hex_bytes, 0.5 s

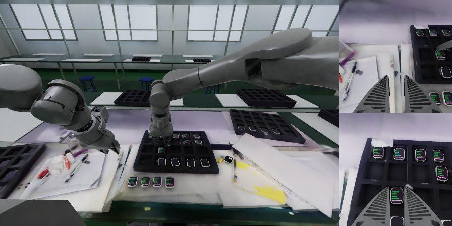R -38 504 539, -2 96 27, 100 0 5, 35. L -240 435 419, 1 90 43, 100 0 -1, 39. Base. Camera 553, 0 50 86, 100 -1 0

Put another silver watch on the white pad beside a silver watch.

7B77FC8968087E27FDB44800800800800800800ACD800800800
